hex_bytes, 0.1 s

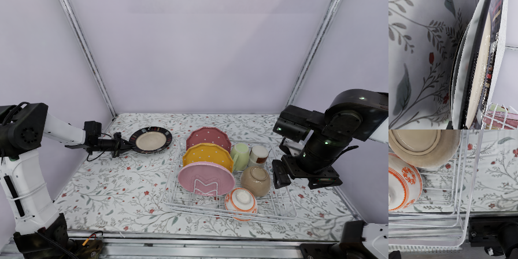R 273 389 219, 1 100 -1, 100 -1 -2, 94. L -317 543 522, 76 50 42, 41 -87 29, 4. Camera 579, -1 64 77, 100 1 0

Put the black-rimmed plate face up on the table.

8008008008008008000008027C681B800800800FFF
